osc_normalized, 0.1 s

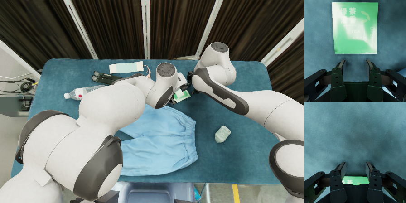R 687 -186 19, -9 11 -99, -83 -56 1, 40. L 612 -62 19, 8 -12 -99, -83 -55 0, 40. Camera 250 -14 868, 36 5 -93, 13 -99 0

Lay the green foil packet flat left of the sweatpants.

[-0.008, 0.016, 0.000, 0.000, 0.000, 0.000, 0.06, 0.009, -0.014, 0.004, 0.000, 0.000, 0.000, 0.07]
